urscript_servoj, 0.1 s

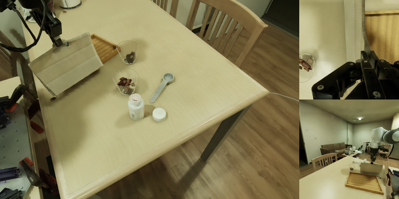R joints 22 -24 0 -159 -3 136 6, 343 130 181, 2 -3 -100, -32 95 -3, 9. Camera 354 -435 502, 30 53 -79, 86 -50 -1
servoj([0.3820, -0.4198, -0.0072, -2.7762, -0.0458, 2.3656, 0.0973])
rq_move(228)

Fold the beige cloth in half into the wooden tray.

servoj([0.4508, -0.2178, 0.0496, -2.5658, 0.0202, 2.3514, 0.1408])
rq_move(255)
